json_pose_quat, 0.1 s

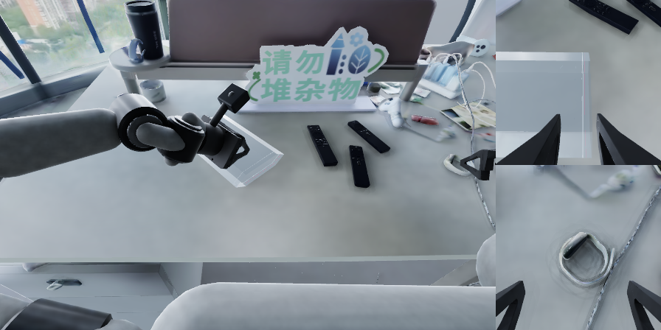R 488 -518 66, 75 4 -66, 5 -100 -1, 89. L 463 71 121, 54 -55 -63, -71 -70 0, 30. Base. Camera 62 59 472, 70 -1 -71, 1 -100 2
{"right": {"position": [0.488, -0.518, 0.066], "rotation": [0.013, -0.910, -0.021, -0.415], "gripper": 0.089}, "left": {"position": [0.463, 0.071, 0.121], "rotation": [0.167, 0.834, -0.349, 0.394], "gripper": 0.030}, "base": [0.000, 0.000, 0.000]}

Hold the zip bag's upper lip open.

{"right": {"position": [0.507, -0.520, 0.053], "rotation": [0.000, -0.910, 0.005, -0.415], "gripper": 0.090}, "left": {"position": [0.467, 0.069, 0.099], "rotation": [0.164, 0.836, -0.345, 0.393]}, "base": [0.000, 0.000, -0.001]}
